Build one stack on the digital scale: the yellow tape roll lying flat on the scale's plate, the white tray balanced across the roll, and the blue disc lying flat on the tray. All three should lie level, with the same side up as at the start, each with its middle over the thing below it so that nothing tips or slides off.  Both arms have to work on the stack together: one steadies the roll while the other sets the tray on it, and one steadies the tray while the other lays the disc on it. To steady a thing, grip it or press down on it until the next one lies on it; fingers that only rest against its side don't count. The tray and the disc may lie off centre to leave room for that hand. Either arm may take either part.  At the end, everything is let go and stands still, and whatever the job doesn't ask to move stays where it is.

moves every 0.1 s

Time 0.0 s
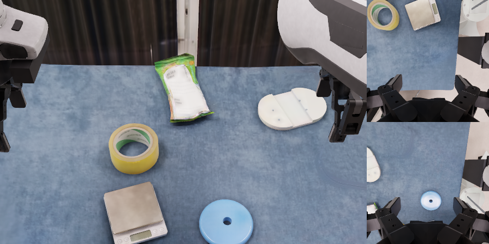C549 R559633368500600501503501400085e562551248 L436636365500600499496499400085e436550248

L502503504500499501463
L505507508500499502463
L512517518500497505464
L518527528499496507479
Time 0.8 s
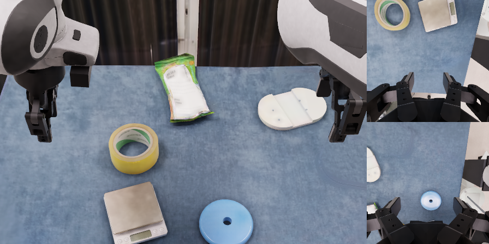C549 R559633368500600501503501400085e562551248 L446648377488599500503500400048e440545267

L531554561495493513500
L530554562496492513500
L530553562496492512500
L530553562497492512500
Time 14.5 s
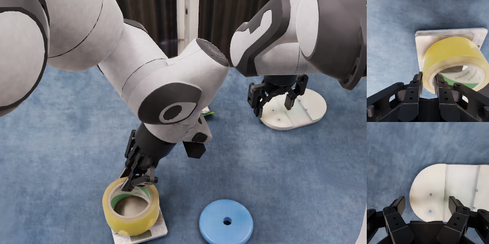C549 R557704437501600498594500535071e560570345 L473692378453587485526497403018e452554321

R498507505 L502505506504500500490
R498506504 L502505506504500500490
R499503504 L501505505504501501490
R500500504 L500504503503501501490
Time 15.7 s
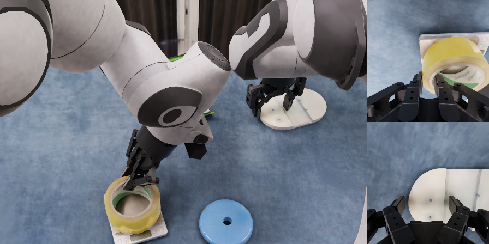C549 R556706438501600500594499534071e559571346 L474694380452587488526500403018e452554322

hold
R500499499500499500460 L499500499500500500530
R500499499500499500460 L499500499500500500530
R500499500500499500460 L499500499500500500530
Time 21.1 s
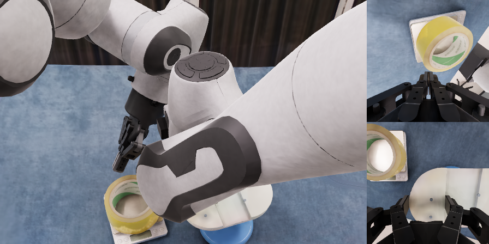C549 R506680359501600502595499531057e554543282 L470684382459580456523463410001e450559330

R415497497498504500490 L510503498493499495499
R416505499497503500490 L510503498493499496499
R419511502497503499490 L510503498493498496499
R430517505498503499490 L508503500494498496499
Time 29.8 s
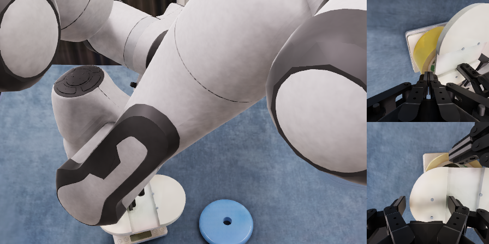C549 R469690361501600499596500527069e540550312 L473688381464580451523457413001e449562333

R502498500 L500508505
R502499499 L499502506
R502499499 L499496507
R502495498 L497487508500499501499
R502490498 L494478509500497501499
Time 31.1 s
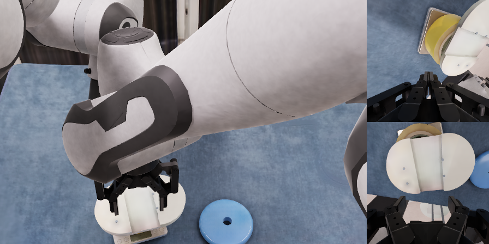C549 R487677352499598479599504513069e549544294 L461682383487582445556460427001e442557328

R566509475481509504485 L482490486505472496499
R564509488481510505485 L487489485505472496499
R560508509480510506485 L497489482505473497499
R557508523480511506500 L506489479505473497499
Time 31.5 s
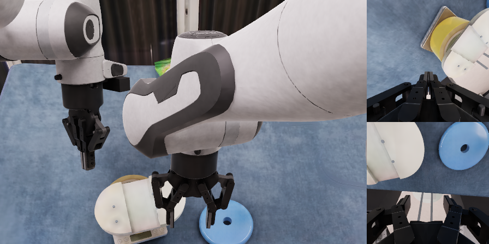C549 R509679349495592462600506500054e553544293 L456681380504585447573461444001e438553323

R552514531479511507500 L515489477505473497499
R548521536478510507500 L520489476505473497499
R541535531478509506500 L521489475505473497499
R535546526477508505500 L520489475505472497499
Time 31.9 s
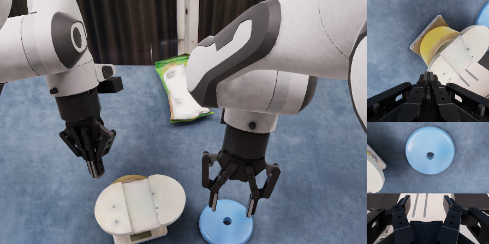C549 R525681356485585450599509486054e556545303 L462681376518586452584461462001e438550316

R524550517479506505500 L519489476505472497499
R516549511480505505500 L518489476505472498499
R507537507485503504500 L515491477505473498499
R502525506489501504500 L513492479506473498499
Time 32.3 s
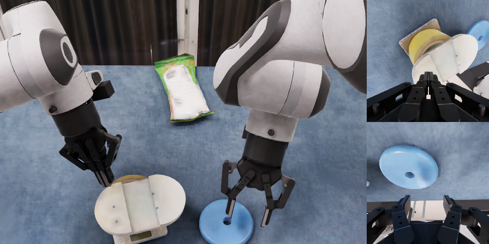C549 R533695359477574436596508475054e558553325 L468680370534587464591460489001e439546305

R498513506493499504500 L510495481506473498499
R496504505496498503500 L506498483506473498499
R496501505498498503500 L504500485505475498499
R497501504498498503500 L502501486505477498499
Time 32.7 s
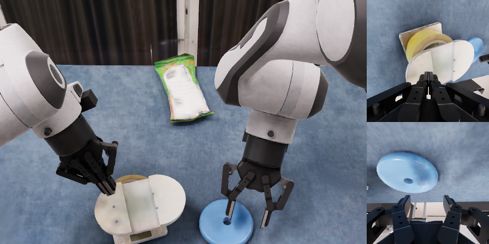C549 R533697360477571434596508474054e558556329 L469681366543588479590458512001e439544296

R497501503498498503500 L502499489504483499499
R497502502498498503500 L503498492503487499499
R498503502499498503500 L505495495502493499499
R498504502 L506494498502496499499
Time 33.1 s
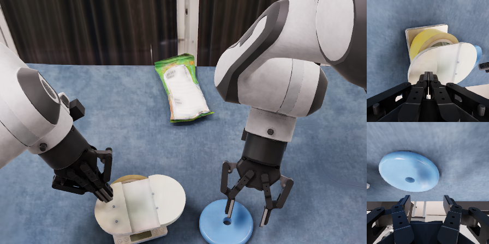C549 R533696360476571433596509475054e558556329 L468682364546588485588458522001e440543292

R499504501 L506493499
R499503501 L507493500
L507494499
L506494498
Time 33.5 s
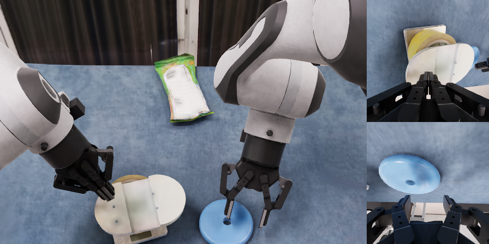C549 R533698360476570432597510476054e558557331 L469682364547588487587457523001e440543291

R500498500 L503496498
R500498500 L501498498
R500498499
R500498499
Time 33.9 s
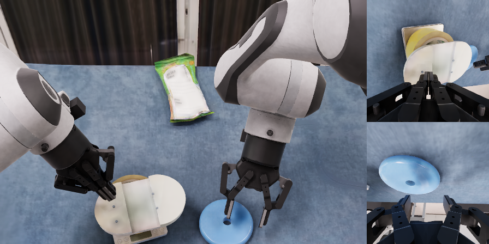C549 R533698361476570432597510476054e559558331 L469680364547588488587457523001e440543288

R499498499
R499498499
R499498499
R499498499
R499498499
R499498499
R499498499
R499498499
R499498499
R499499498
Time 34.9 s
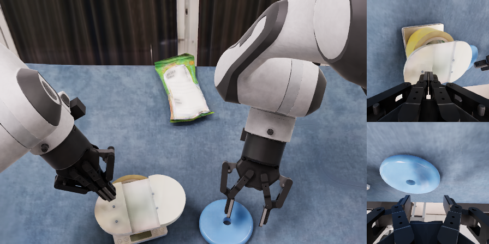C549 R533697361476570433597510476054e559557331 L469680364547588488587457523001e440543288

R499500498
R499500498
hold
hold
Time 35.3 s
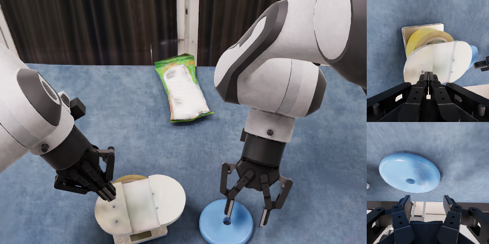C549 R533697360476570433597510476054e559557331 L469681364547588488587457523001e440543288

hold
hold
hold
L500499502
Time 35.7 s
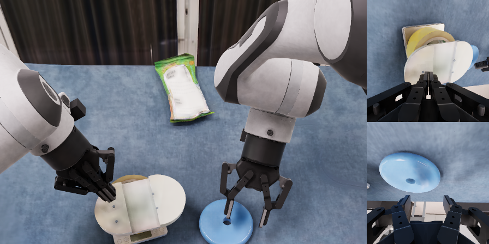C549 R532697360476570433597510476054e559557331 L469681364547588488587457523001e440543289

R500502501 L500500502
R500503501 L500501502
R500506501 L500503501
R500509502 L500505500
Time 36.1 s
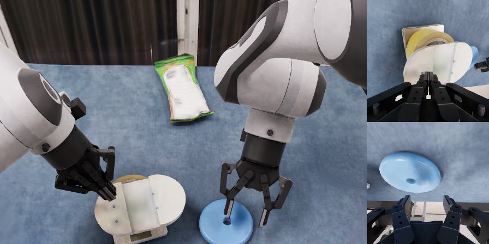C549 R532697360476570433597510476054e559557331 L469681364547588488587457523001e440543290

R500511502 L500507500
R500513502 L500507500
R500515503 L500507500
R500517503 L500507500
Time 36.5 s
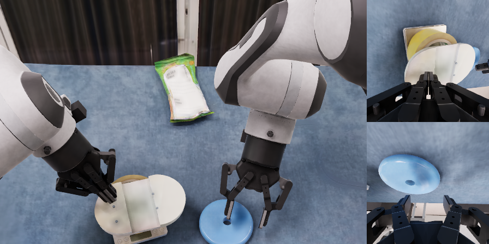C549 R533698360476571433596510476054e559557331 L469683364546588487587458525001e440543292

R500517503 L500507500
R499516503 L500507500
R499514503 L499507499
R499512504 L499507498
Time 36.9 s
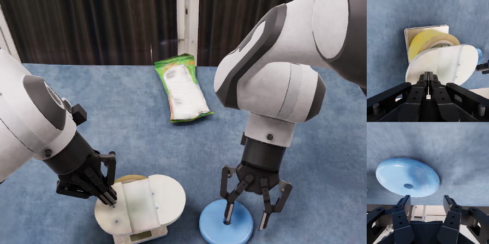C549 R533700360476570433596509475054e558558332 L469685364546588487587458525001e440543293

R499510504 L498507498
R499510505 L498507497
R499509505 L498508496
R499507504 L497509496
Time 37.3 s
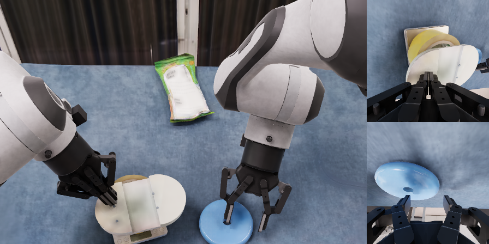C549 R533702360476570433596510475054e558559334 L469685364547587488587457525001e440543294

R499504504 L497509496
R500501503 L497509495
R500499501 L497509495
R500497500 L497509495
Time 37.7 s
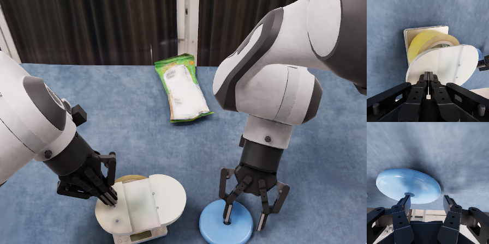C549 R532703361476570433596510476054e558561335 L470685364547587488587457525001e440543294

R501497499 L497509495
R501497498 L497509495
R501497498 L497509495
R501497498 L497509495
R501497498 L497509495
R501497498 L497509495
R501497498 L497509495
R501497498 L497509495
R501497498 L497509495
R501497498 L497509495
R501498499 L497509495
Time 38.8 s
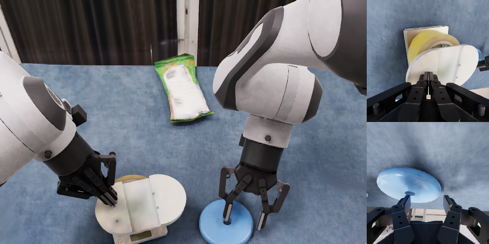C549 R532702362476570433596510476054e558560335 L470685364547587488587457525001e440543294

L497509495
L497509495
L497509495
L497509495
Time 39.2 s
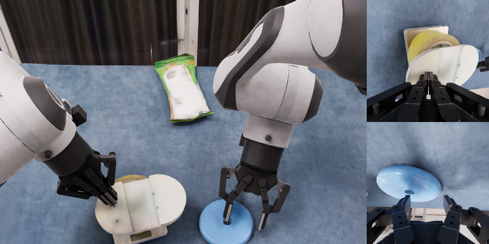C549 R532702361476570433596510476054e558560335 L470685364547587488587457525001e440543294

L497509495
L497509495
L497509495
R500502500 L497509495
R500503500 L497509495
R500505500 L497509495
R500507500 L497509495
R500508500 L497509495
R500510501 L497509495
R500509501 L497509495
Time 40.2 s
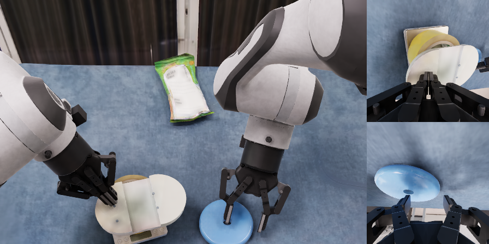C549 R533702360476570432596510476054e559560335 L470685364547587488587457525001e440543294

R500509502 L497509495
R499509502 L497509495
R499509502 L497509495
R499509502 L497509495
R499508502 L497509495
R499507501 L497509495
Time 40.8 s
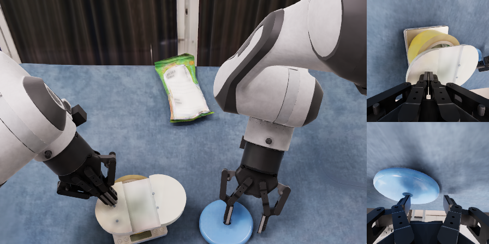C549 R533704361476570433596510475054e559560335 L470685364547587488587457525001e440543294

R499504501 L497509495
R499502502 L497509495
R499501502 L497509495
R499501502 L496509495
R499501502 L497509495
R499501502 L497509495
R499501502 L497509495
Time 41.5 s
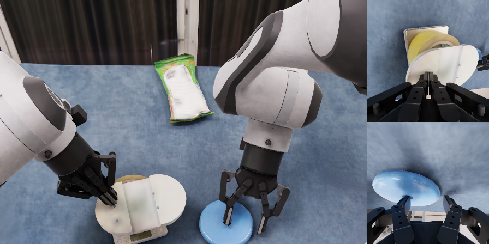C549 R533705361476570433596510476054e558561336 L470685364547587488587457525001e440543294

L497509495
R499500501500501500460 L496509495
R499500501500501500460 L496509495
R499500501500501500460 L497509495
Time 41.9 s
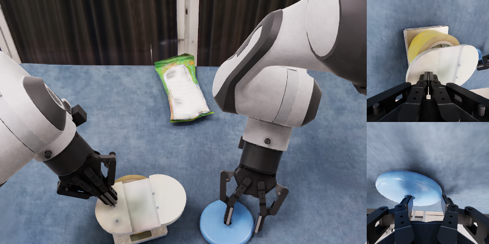C549 R532704361475570433596511476046e558561336 L470685364547587488587457525001e440543294

R501501499500501499460 L497509495
R501501499500501499460 L497509495
R501501499500501499460 L497509495
R501501499 L496509495
R501501499 L496509495
R501501499 L497509495
R501501499 L497509495
R501501499 L497509495
R501501499 L496509495
R501501499 L496509495
R501501499 L497509495
R501501499 L497509495
R501501499 L497509495
R501501499 L496509495
R501501499 L497509495
R501498499 L497509495
R501495499 L497509495
R501488499 L496509495
R501480499 L496509495
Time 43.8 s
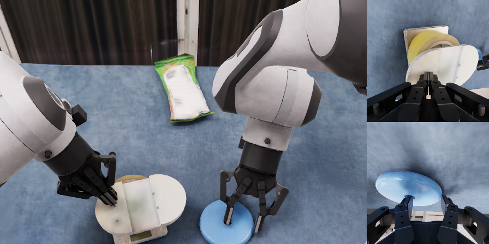C549 R532704361475570433596510475046e558561336 L470685364547587488587457525001e440543294

R501474499 L497509495
R501469499 L496509495
R500461498 L496509495
R500455497 L497509495
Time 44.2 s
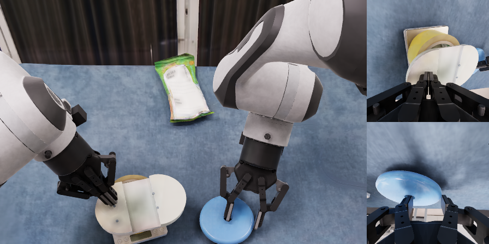C549 R532701362475570433596509474046e559559334 L470685364547587488587457525001e440543294

R498441496 L496509495
R496430495 L496509495
R494418495 L496509495
R493411495 L497509495
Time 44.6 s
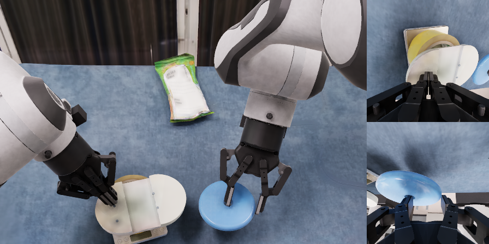C549 R531689363475570433596509474046e559554327 L470685364547587488587457525001e440543294

R488418502 L497509495
R484428508 L496509495
R476452522 L496509495
R469473533 L497509495
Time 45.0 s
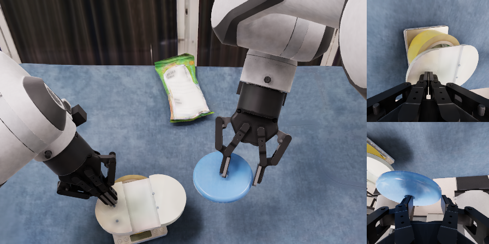C549 R527669367476572435596509474046e558549316 L470685364547587488587457525001e440543294

R461493533 L496509495
R456506529496498502490 L496509495
R450514508495498502490 L497509495
R447517490496498501490 L496509495
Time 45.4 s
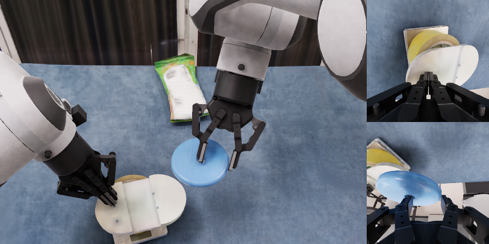C549 R518670375475572435596509474046e556552323 L470685364547587488587457525001e440543294

R448516476498499501490 L497509495
R450512468 L496509495
R458507472 L496509495
R466504478 L496509495
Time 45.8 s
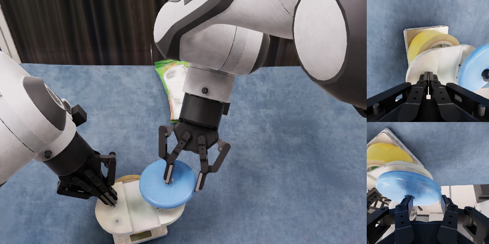C549 R502679368476570433596509474045e552555327 L470685364547587488587457525001e440543294

R476501487 L497509495
R483498493 L496509495
R490496497 L496509495
R493494498 L496509495
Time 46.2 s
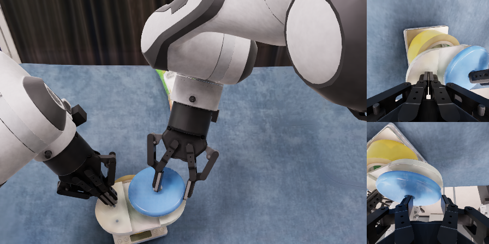C549 R498681366476571434596509474045e550555327 L470685364547587488587457525001e440543294

R494492498 L496509495
R494491498 L496509495
R494490498 L496509495
R495491498 L496509495
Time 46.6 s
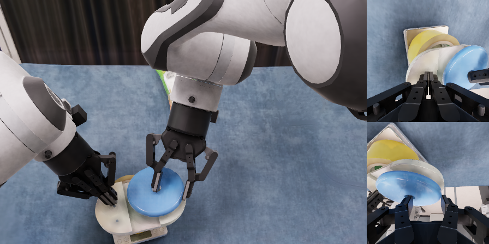C549 R497681366475571434596509474045e550556327 L470685364547587488587457525001e440543294

R497491498 L496509495
R499492498 L496509495
R501493498 L496509495
R502495498 L497509495
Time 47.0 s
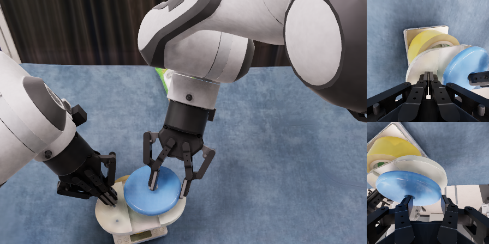C549 R496680366475570433596510475045e550555327 L470685364547587488587457525001e440543294

R502497499 L496509495
R502499499 L496509495
R502501499 L496509495
R502502499 L496509495
R502502499 L496509495
R502502499 L496509495
R502502499 L496509495
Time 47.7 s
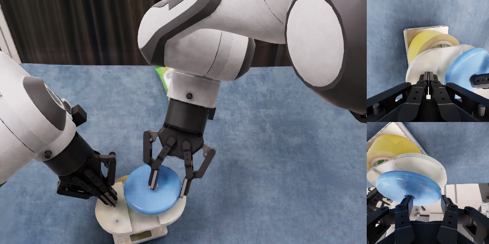C549 R496679366476570433596510475045e550555326 L470685364547587488587457525001e440543294

L496509495
L496509495
L496509495
L496509495
L496509495
R498502501 L496509495
R497503501 L496509495
R495506500500499501490 L496509495
R492509500 L496509495
R491511500 L496509495
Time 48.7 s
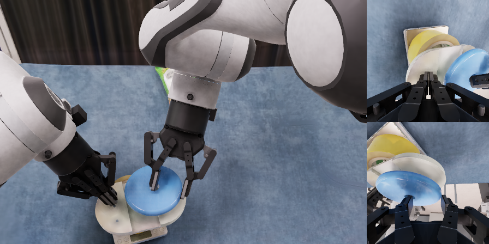C549 R496679365476570433596509475045e550555326 L470685364547587488587457525001e440543294

R489514501 L496509495
R490513501 L496509495
R491513501 L496509495
R492513502 L496509495
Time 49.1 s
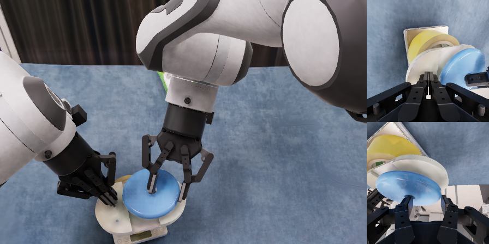C549 R495681365476570433596509475045e550556327 L470685364547587488587457525001e440543294

R493513502 L496509495
R494513502 L496509495
R494512502 L496509495
R494511501 L496509495
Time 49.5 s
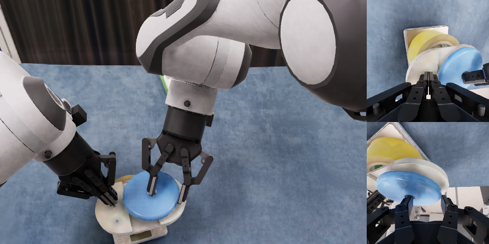C549 R495683365476570433596509475045e549556328 L470685364547587488587457525001e440543294

R494509502 L496509495
R494508502 L496509495
R494507502 L496509495
R494507502 L496509495
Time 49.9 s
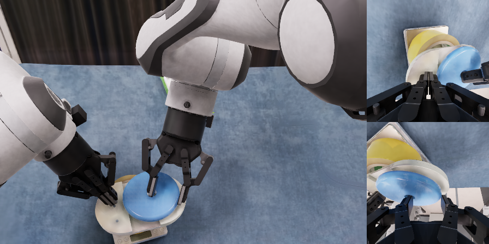C549 R495684365476570433596510475045e549556328 L470685364547587488587457525001e440543294

R495506501 L496509495
R496505501 L496509495
R497503502 L496509495
R498502502 L496509495
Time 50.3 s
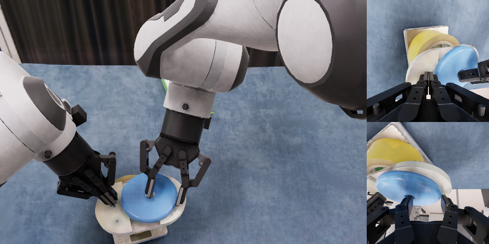C549 R494684364475570433596510476045e549557329 L470685364547587488587457525001e440543294

R499502502 L496509495
R499502502500499500514 L496509495
R500502501500499500509 L496509495
R500502501500500499509 L496509495
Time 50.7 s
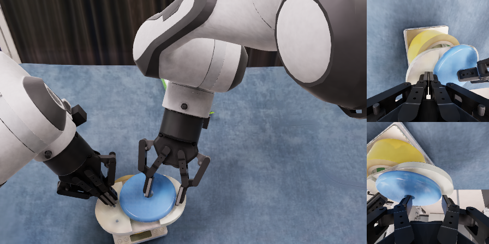C549 R494685365475570433596511476052e549557329 L470685364547587488587457525001e440543294

R501502501500500499505 L496509495
L496509495
L496509495
L496509495
L496509495
L496509495
L496509495
L496509495
L496509495
R502498501 L496509495
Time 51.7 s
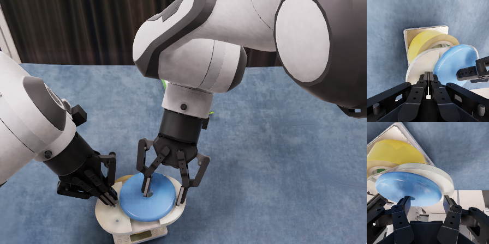C549 R493685365475570433596511476054e549558330 L470685364547587488587457525001e440543294

R502497500 L496509495
R502493500 L496505495
R502489500 L495502495
R503481500 L492491494
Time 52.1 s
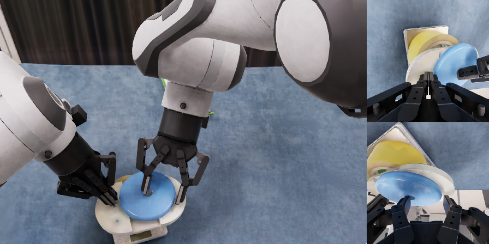C549 R493685366475570433596511475054e549557330 L470685364547587488587457525001e440543294

R503473499 L489481493
R505464503 L480468490
R508458507 L472456487
R510459509 L469453485
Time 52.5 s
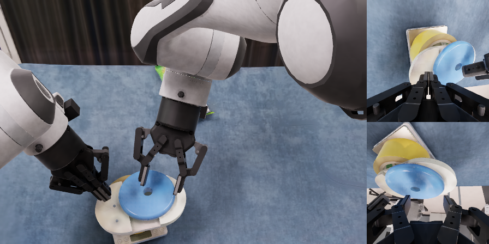C549 R492679368475570433596511475054e549557329 L466680364548587488587456524001e439543289

R512465509 L470457484
R512472507 L475465482
R512478504 L479475480
R511481502 L482482480
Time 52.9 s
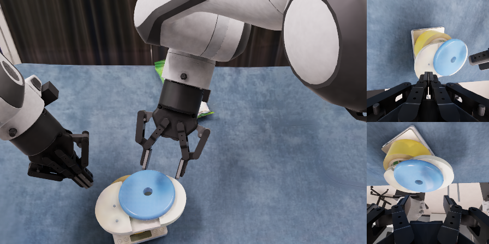C549 R493673372475571434596511475054e550556327 L460670364548587490586455524001e440543279

R510483500 L485486480498502502499
R509484499499498499531 L486488481498502502540
R509484499499498499531 L487488482498502502540
R509484499499498499531 L487488483499502502540
